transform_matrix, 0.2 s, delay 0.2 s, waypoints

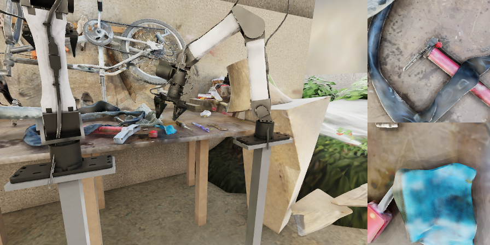R 238 -10 66, 14 31 -94, 34 -91 -24, 88. L 274 355 303, 48 -1 -88, 2 -100 2, 94. Camera -476 202 207, 90 -37 -22, -38 -93 0
right matrix: 0.929 0.340 0.144 0.238 0.285 -0.908 0.308 -0.010 0.236 -0.245 -0.941 0.066; gripper: 0.088
left matrix: 0.876 0.020 0.481 0.274 0.026 -1.000 -0.006 0.355 0.481 0.017 -0.877 0.303; gripper: 0.094

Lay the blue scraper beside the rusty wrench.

right matrix: 0.932 0.331 0.148 0.239 0.279 -0.915 0.290 -0.008 0.232 -0.229 -0.945 0.038; gripper: 0.089
left matrix: 0.876 0.020 0.481 0.274 0.026 -1.000 -0.006 0.355 0.481 0.018 -0.877 0.303
